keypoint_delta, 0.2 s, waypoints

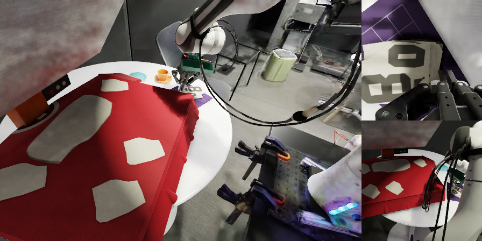R 47 487 743, -17 98 -3, -97 -17 -19, 4. Camera 526, 7 69 72, 100 -10 0

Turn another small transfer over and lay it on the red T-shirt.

R500499499500500498500500498
